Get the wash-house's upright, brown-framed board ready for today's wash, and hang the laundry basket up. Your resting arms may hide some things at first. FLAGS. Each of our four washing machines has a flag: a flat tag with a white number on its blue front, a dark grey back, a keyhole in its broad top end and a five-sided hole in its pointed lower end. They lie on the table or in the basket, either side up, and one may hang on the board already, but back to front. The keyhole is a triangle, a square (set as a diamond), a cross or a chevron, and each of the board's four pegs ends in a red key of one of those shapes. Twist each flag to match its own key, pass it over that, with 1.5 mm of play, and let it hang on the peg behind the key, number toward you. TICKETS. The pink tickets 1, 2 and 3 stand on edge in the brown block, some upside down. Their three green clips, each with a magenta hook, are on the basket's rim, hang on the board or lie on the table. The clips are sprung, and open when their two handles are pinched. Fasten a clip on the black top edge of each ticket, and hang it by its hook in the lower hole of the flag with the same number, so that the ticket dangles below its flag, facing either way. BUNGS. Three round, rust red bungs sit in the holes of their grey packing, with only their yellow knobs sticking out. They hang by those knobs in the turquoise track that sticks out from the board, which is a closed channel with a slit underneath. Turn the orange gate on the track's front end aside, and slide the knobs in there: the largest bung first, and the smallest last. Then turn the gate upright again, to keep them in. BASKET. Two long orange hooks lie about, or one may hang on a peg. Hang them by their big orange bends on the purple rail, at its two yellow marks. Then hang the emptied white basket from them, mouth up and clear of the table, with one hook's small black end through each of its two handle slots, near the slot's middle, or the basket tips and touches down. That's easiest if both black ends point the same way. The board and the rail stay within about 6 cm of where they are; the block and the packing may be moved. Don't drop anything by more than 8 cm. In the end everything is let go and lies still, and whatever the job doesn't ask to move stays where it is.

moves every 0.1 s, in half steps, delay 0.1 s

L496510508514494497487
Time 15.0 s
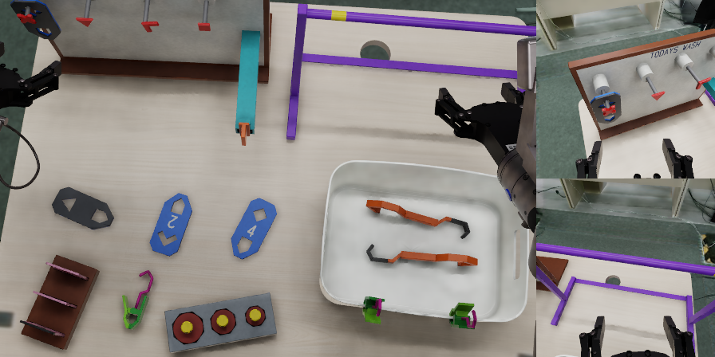C573 R563684337489560579599503511071e573676211 L430682347531556577593498465070e421674220

L493518516528488494488
L493536512528484492492
L491538515528482492500
L493538514530484492500
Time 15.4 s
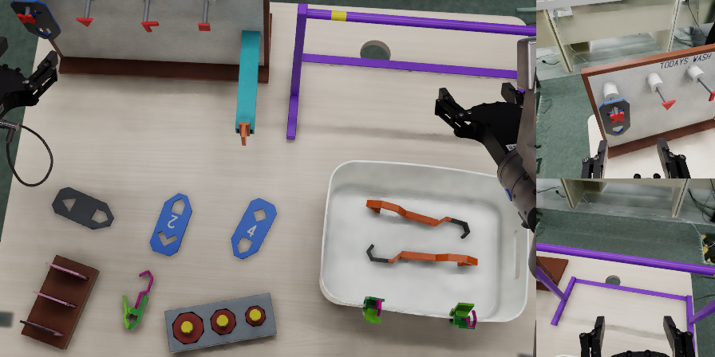C573 R563684337489560579599503511071e573676211 L428684351525538589596502472058e431676215

L493536512526486492500e527498476
L494528506516490493500e497496484
L500522506514494497500
L501516510516492497500
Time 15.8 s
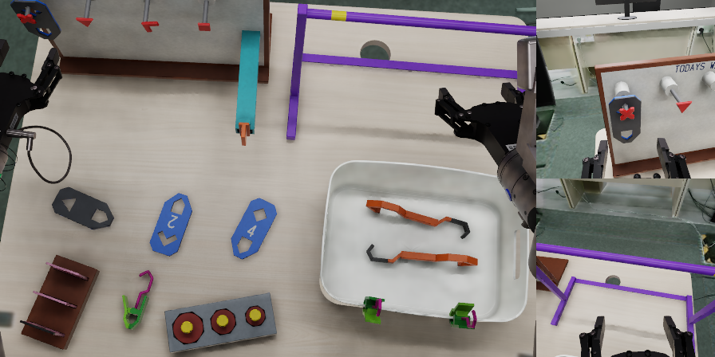C573 R563684337489560579599503511071e573676211 L426689354518521596598502482058e437676211

L500520508514492495500
L502512508512494495500e478498497
L501510510514494497500e470498500
L505512510516494499500
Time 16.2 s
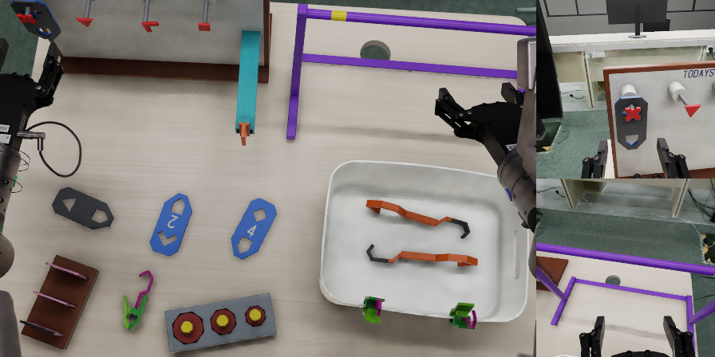C573 R563684337489560579599503511071e573676211 L426690356512509599599501488058e438676211

L505512512518492495500
L505508510512494495500e489502511
L502508504e480498503
L504502500
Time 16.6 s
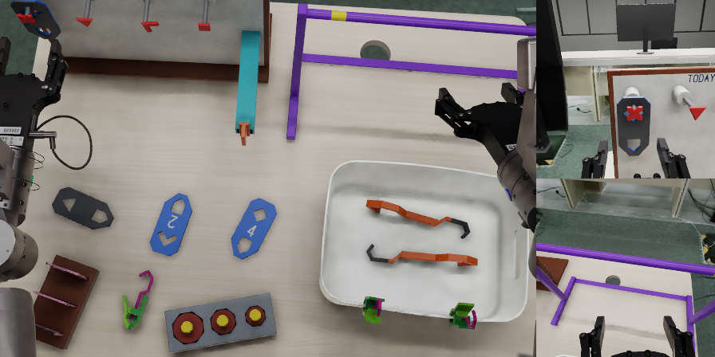C573 R563684337489560579599503511071e573676211 L426691358507499600600500493058e437677213

hold
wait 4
L505502518
L506502530500500502500
L506500532
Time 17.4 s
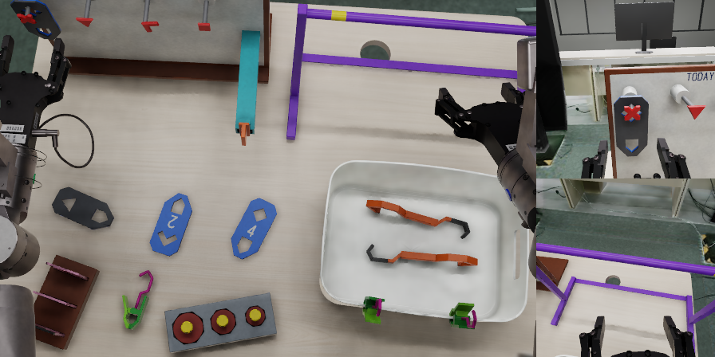C573 R563684337489560579599503511071e573676211 L427692360508499600600500492058e435677214

L504500526e477500523
L501500522e473498520
L503500518
L501498516
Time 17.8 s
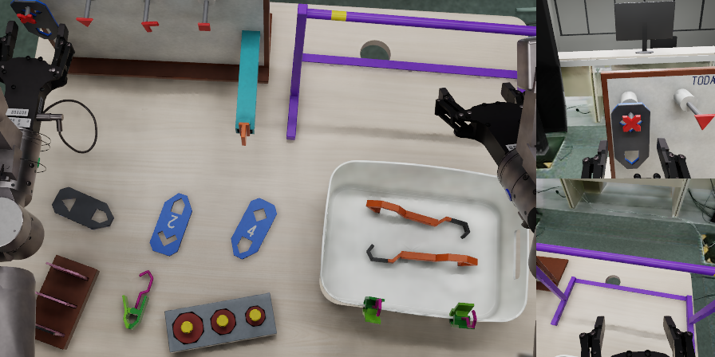C573 R563684337489560579599503511071e573676211 L427692364508499600600501492058e432677218

L501498516
L501498516
L501500516e487498515
L499500510e485498511
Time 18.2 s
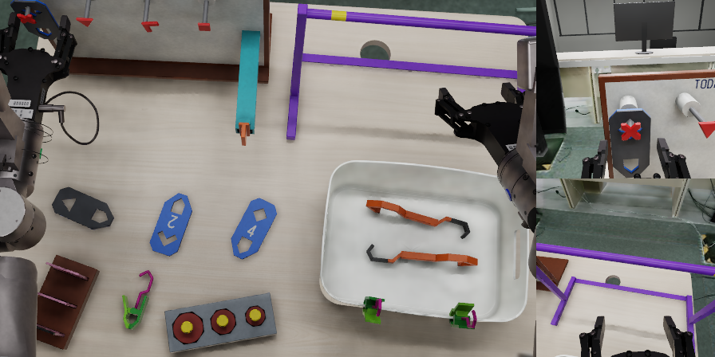C573 R563684337489560579599503511071e573676211 L428692367508499600600501492058e432677221

L500500504500502500474
L500500502502500500474
L498498502502500500484
L500500502500500500489
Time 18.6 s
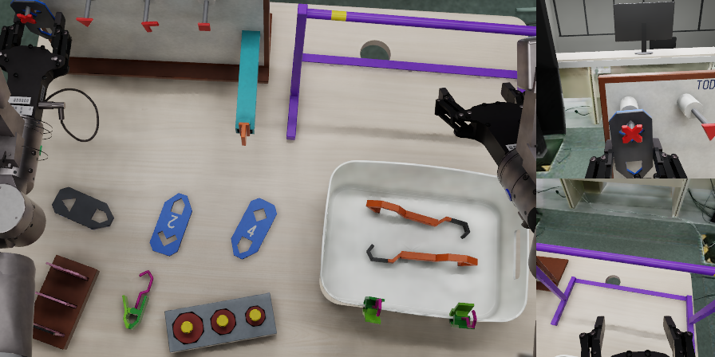C573 R563684337489560579599503511071e573676211 L427692368508498600600501492044e430677222

L500498500500500500489
L500498500500500500489
hold
hold
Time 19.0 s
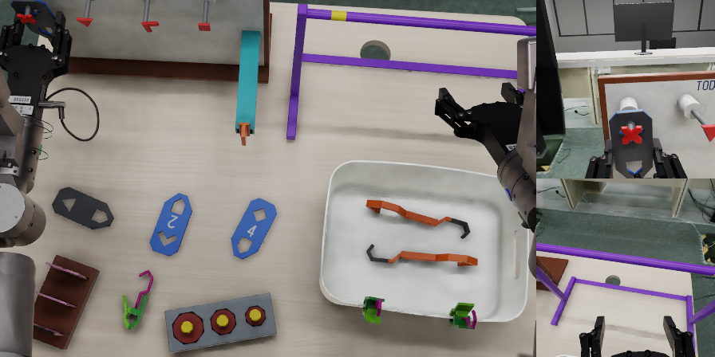C573 R563684337489560579599503511071e573676211 L428692368508499600600501492044e430677222

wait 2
L498492492500498506490
L497484484499498510490
L497486486499500522490
L494492494502500532490
L494498498502500534490
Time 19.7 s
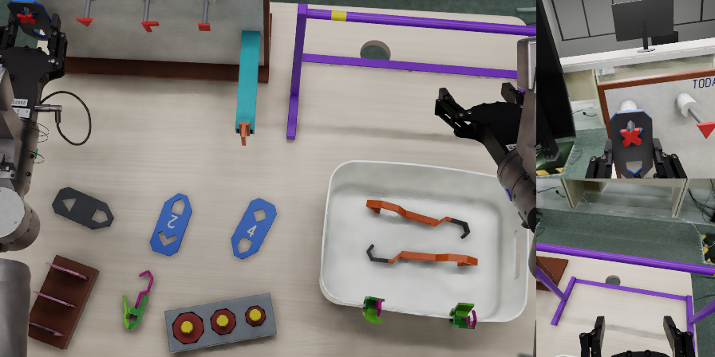C573 R563684337489560579599503511071e573676211 L427690366507500600599513493044e428676220

L494498498502500536490
L494500498502502536490
L494500498502502534490
L494500498502500534490
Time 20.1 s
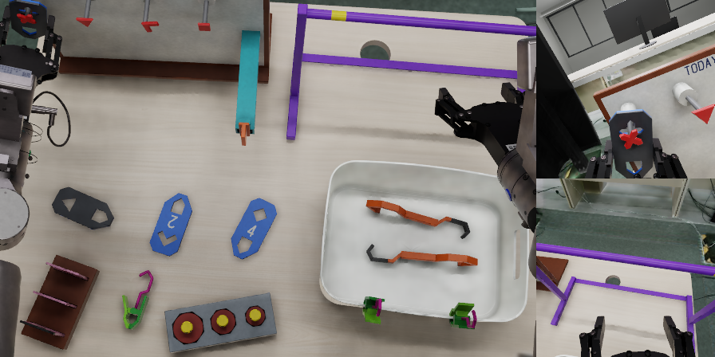C573 R563684337489560579599503511071e573676211 L425689366507500600592539493044e424675220

L494500498502500534490
L494502498500500536490
L492502498500500536490
L494498498502502534490
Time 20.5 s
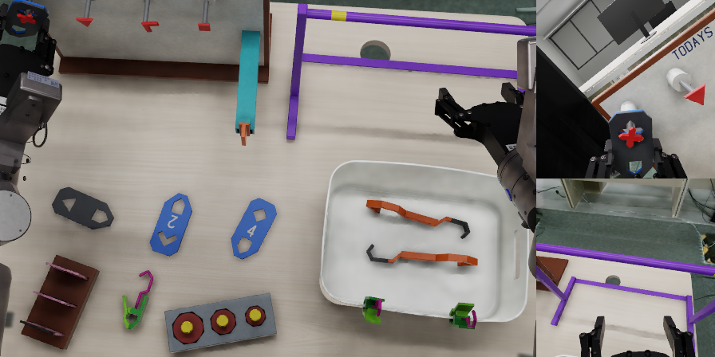C573 R563684337489560579599503511071e573676211 L423688366507500600579561494044e419674220

L494498498502500534490
L496502498499500520490
hold
hold
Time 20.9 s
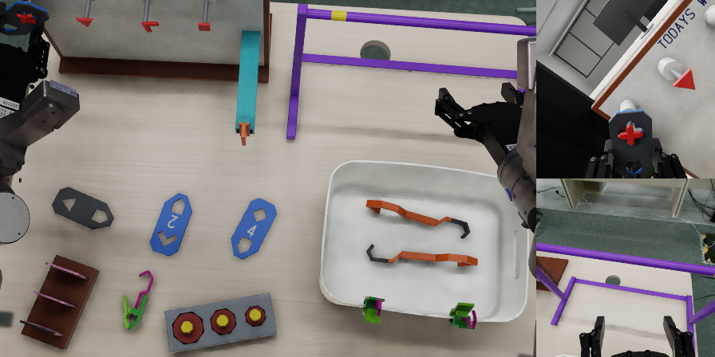C573 R563684337489560579599503511071e573676211 L422688366507501600566575495044e416672220

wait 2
L500502498
L500500496500502502490
L500500494
L500500492
L498500492
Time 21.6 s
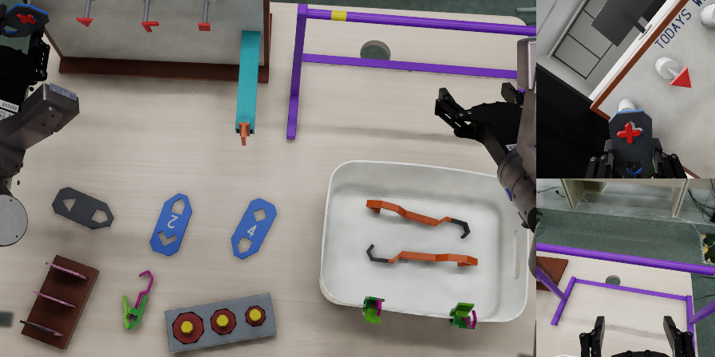C573 R563684337489560579599503511071e573676211 L422688365508501600566575494044e415672219

L498498492
L498498494
hold
hold
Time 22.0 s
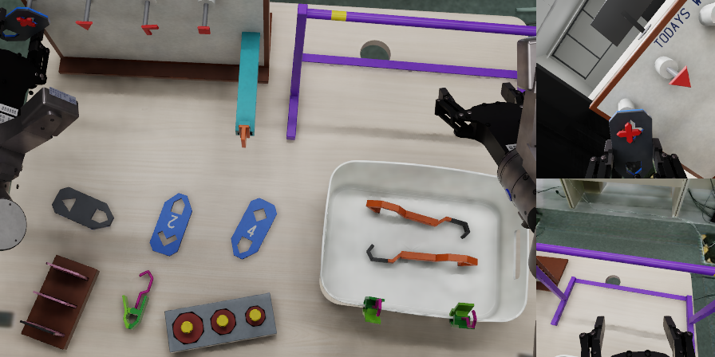C573 R563684337489560579599503511071e573676211 L422688364508501600566575494044e415672218

hold
L498498504
L499498510502502498490
L499498512
L501502512
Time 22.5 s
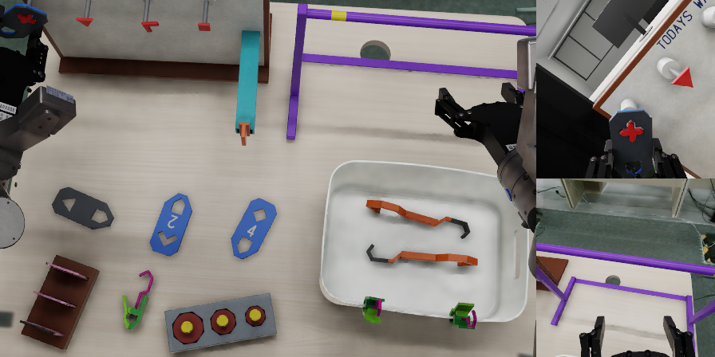C573 R563684337489560579599503511071e573676211 L422688365509500600566575494044e415672219

L501500510
L502502506
L502504502
L502504502
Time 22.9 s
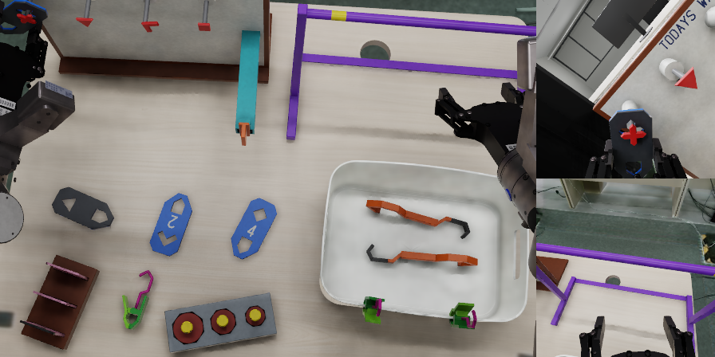C573 R563684337489560579599503511071e573676211 L422688366509500600566575494044e415672220

L502504502
L502504502
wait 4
L500500496502502500490
L500500492
L497502490
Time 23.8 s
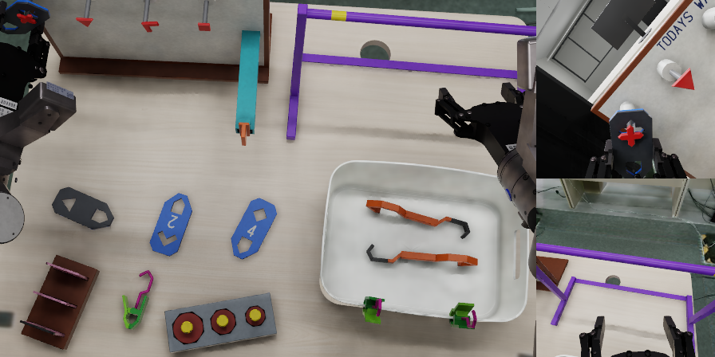C573 R563684337489560579599503511071e573676211 L422688366510500599566575494044e415672220

L496500492
L496496492
L496496492
L496496494
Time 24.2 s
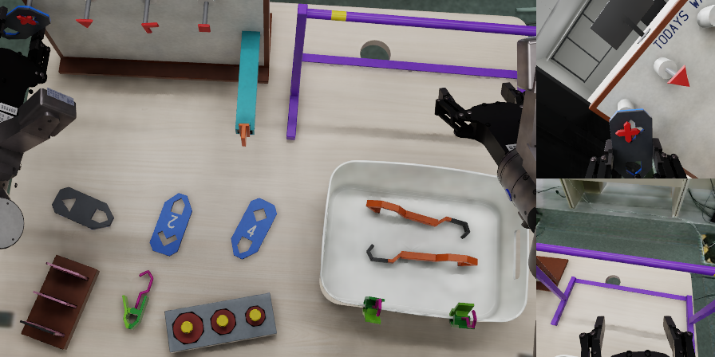C573 R563684337489560579599503511071e573676211 L422689364510500599566575493044e415672219

L496494496
L496494498
L496494498
L496496498
L496496498
L496496498
L496496498
L496496500
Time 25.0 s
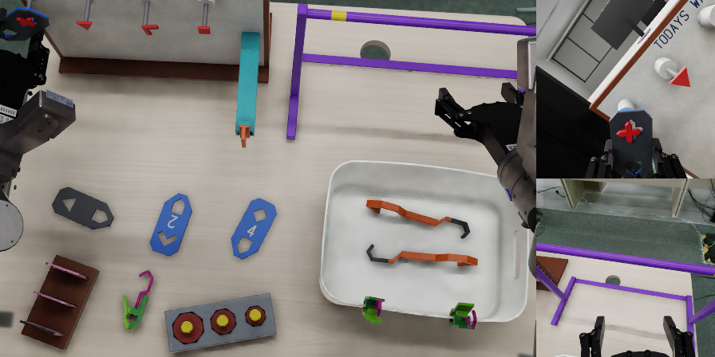C573 R563684337489560579599503511071e573676211 L422688364510500599566575493044e414672219

L498496500
hold
hold
hold
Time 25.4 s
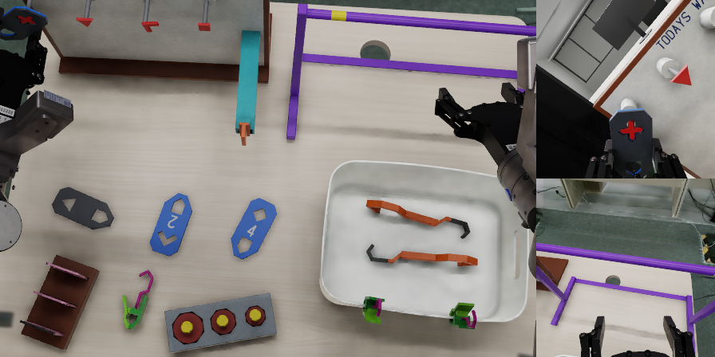C573 R563684337489560579599503511071e573676211 L422688364510499599566575494044e414671218

L501502490
L501502478
L500502472
L498500472
L498498472
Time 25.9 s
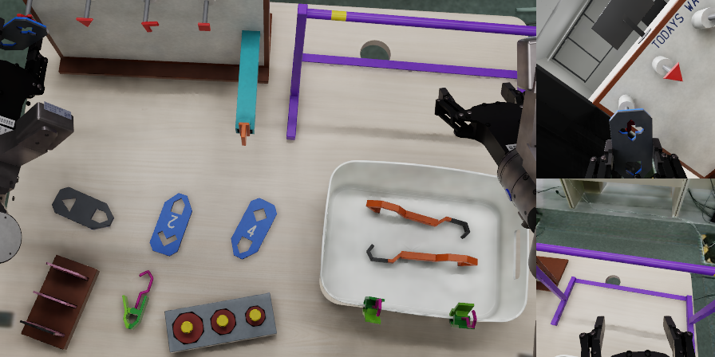C573 R563684337489560579599503511071e573676211 L422688360510500599566575494044e414671215

L496498474
R476490497506488496460 L514494463510506495490
R452482495511474489460 L531490454521510491490
R441480491511470487469 L548498461520510491490
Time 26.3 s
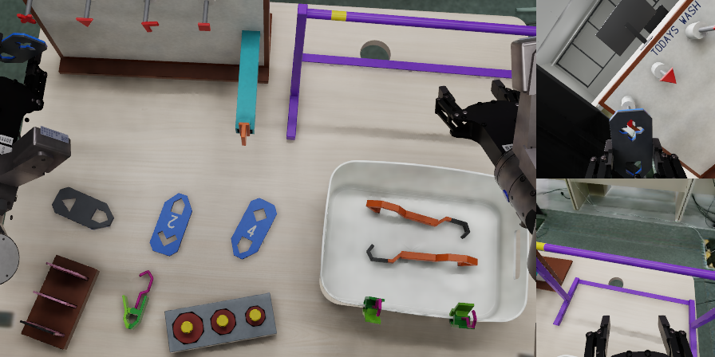C573 R560682337486557581599501517049e576675210 L424686353513493599568574496044e414670210

R441480491511470487488 L560500472514508491490
R439476492511472489500 L567492480512508493490
R441476489511472489500 L569490484512508493490
R441474491511472489500e549482513 L568490490512506493490
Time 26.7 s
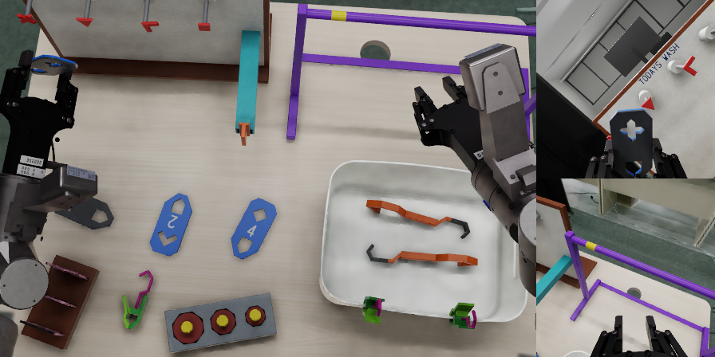C573 R548678335473552581593491536028e585672210 L436684348518481597571570500044e418671208

R443474491511474487500e547482519 L570488494512506493490
R441472491513472487500 L570486494512506493490
R439472492513472489500 L570486496510506493490
R441474491511472489500 L570488498510506493490
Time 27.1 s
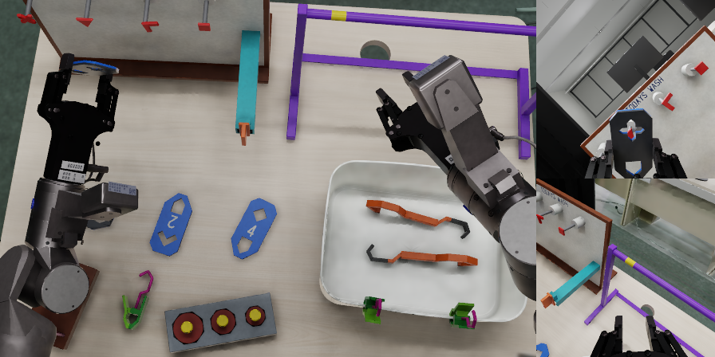C573 R536673333461548579583481552028e593669213 L449682346521473594574568503044e424673209

R439472492511472489500 L570486498512506495490
R442472495513472489500 L570486498510504495490
R442472493513470489500 L570486498510504493490
R444478495513470487500 L570486500510506493490
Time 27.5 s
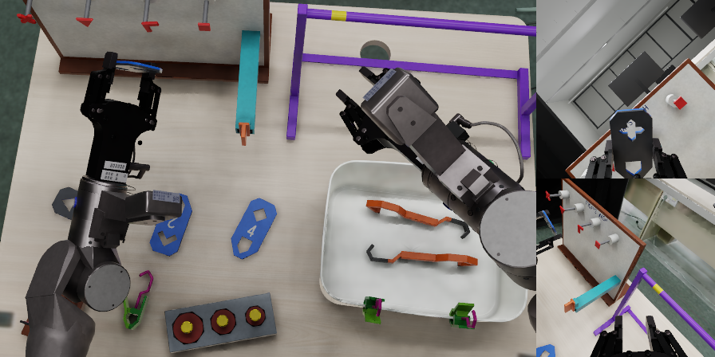C573 R523667331449545573569470566028e598666220 L463679345523465591576565506044e430675212

R446478497515470487500 L570486500512506493490
R450482499515470487500 L570484500512506493490
R454486501513470487500 L572486502512508493490e516508537
R462490504511472487500 L564486500512506495490e508506540
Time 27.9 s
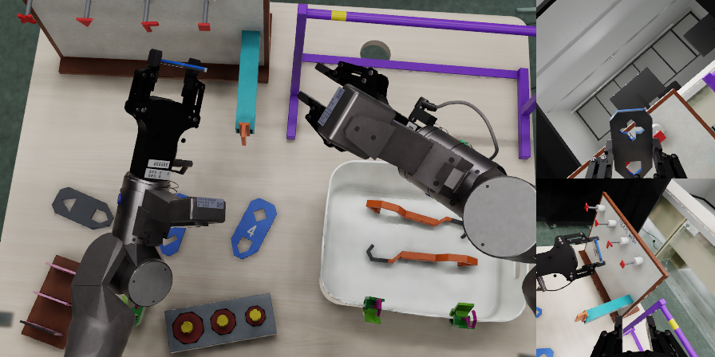C573 R512664330437543565550458576028e602663229 L476676345525457587579561508044e436677217

R472492508511478489500 L558490501510506497490
R480496507510482493500 L546492501508506496490
R490498503506490496500 L528494500504504498490
R494502504504492496500 L522496501506502498490e493500524
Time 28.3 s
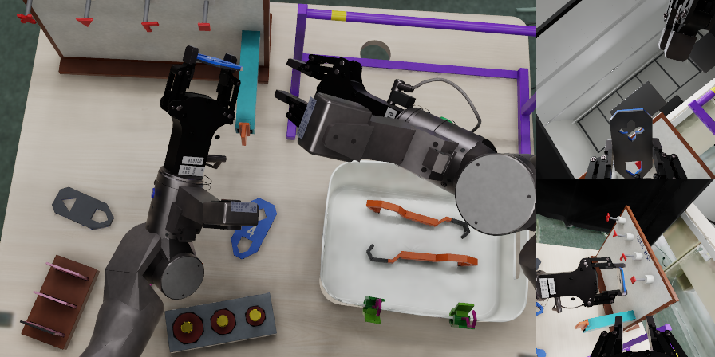C573 R506662331430542558535450579028e603660235 L486674345527451583581559509044e438678223

R492502502504490496500 L522496499508504498490e492500531
R494502504504492496500 L528496500506506500490
R496502504504492496500 L520496499506504498490
R496502504504494496500 L518496499506502496490
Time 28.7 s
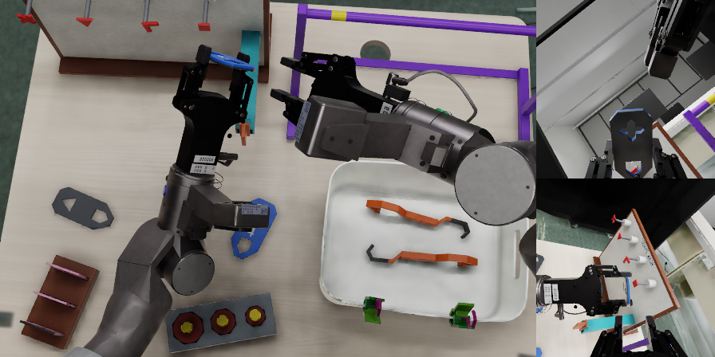C573 R504662331428543554529447580028e604659238 L490673345528447580582557510044e438678228

R498502504502494498500 L516496501
R494502500502494498500 L518496499504502498490e491498523
R496502504504494498500 L516496499504504498490e488498527
L516498499
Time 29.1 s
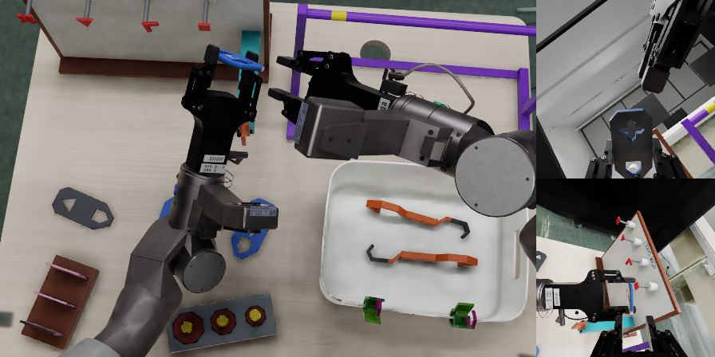C573 R503663332426543552524445580028e604659239 L493672345527444578583555511044e439678231

L506498500
hold
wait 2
R488508507
R479516511
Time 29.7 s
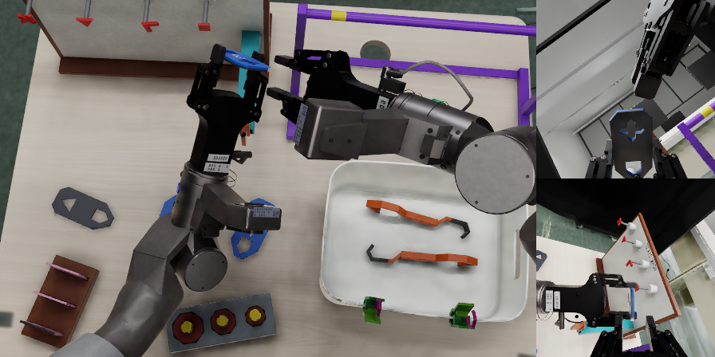C573 R503663332426543552523444580028e604659240 L494672344528443578583555510044e438678232

R477512509
R480508509
R483506511
R484506509
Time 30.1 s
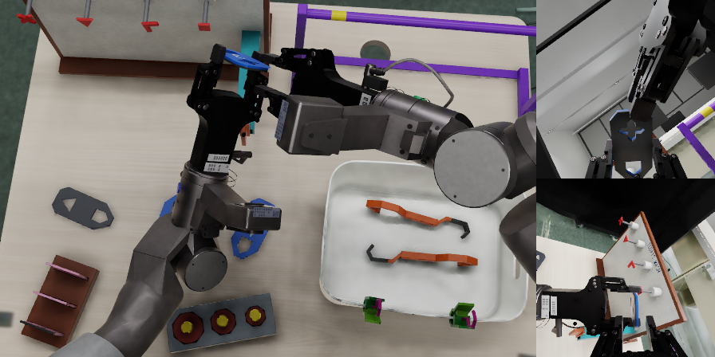C573 R499666334426543551523444580028e601660242 L494672344528443578583555510044e438678232

R486504509
R488502507
R488502507
R486504509
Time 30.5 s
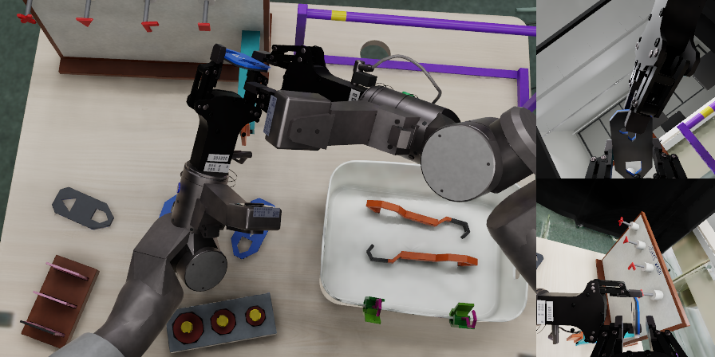C573 R497667336426543551523444580028e599661244 L494672344528443578583555510044e438678232

R490502505500500500473
R496498502500500500473
R498498500500500500485
hold
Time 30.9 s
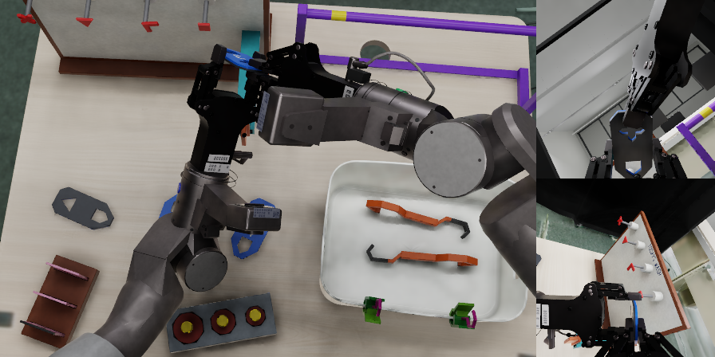C573 R496668337426543552523444580005e598661245 L494672344528443577583555510044e438678232

hold
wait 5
L500500500502500500515
L500500500502500500515
L502500500500500500511
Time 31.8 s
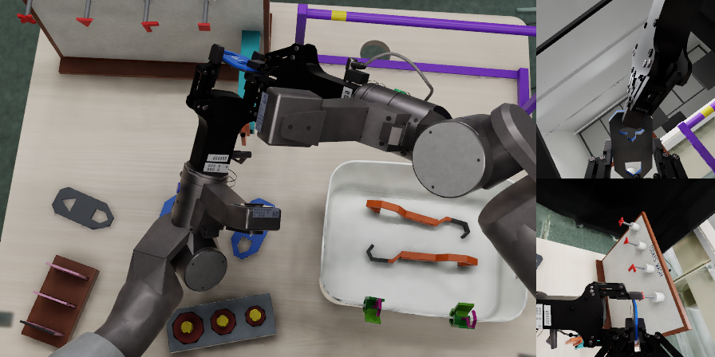C573 R495668336426543551523444580005e598661245 L494672345528443577583555510051e438678232

R504498506
R504498504
R504500504
R502500504
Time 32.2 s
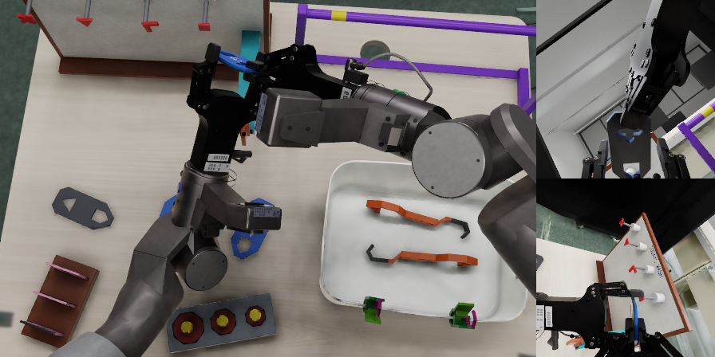C573 R495668336425543551523444580005e598661245 L494672345528443577583555510057e438678232

L495510486
L490520473
L490528465
L490530465
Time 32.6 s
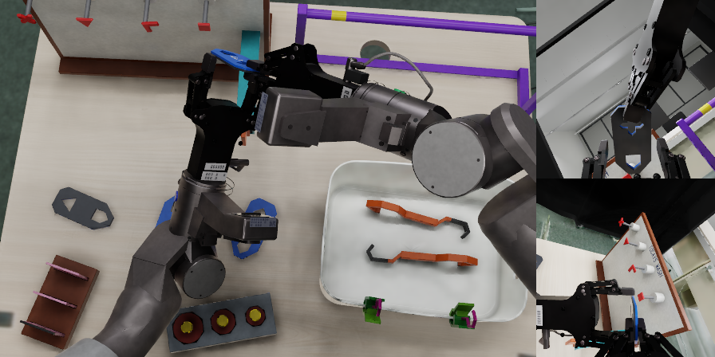C573 R495668336426543551523444580005e598661245 L492674341527443577583554511057e437678230

R494500500510492491496 L490524473494504506500
R488498499521484485496 L491518480489506513500
R484500499525478483496 L483508483487504513500
R484504499523476483496 L479506485489504513500
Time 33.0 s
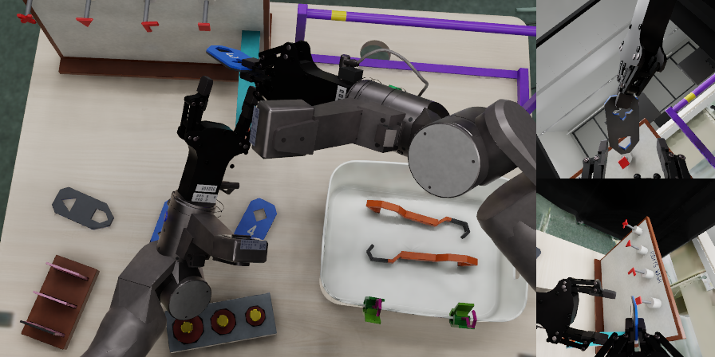C573 R494667336425543550513435575005e598659247 L491679336533449579580559505057e432677225

R484504501523476483496 L475504485489504513500e446486471
R482504499523476483496 L471502488487504513500
R482506499523476483496 L473500486489506513500
R480506499523476483496 L469498488489506513500
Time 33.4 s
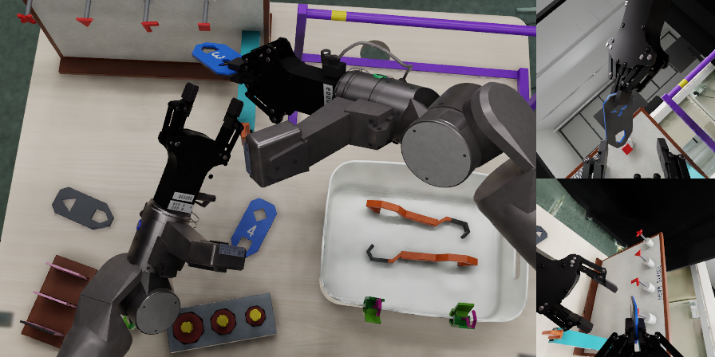C573 R490668336422544544492423563005e599656252 L486680334539459583575566497057e422674219

R478506499521476483496 L465498490489506513500
R476506499521474483496 L465496490491504511500
R476506501523474485496 L465496492491504511500
R478506501523474485496 L468496494489504511500
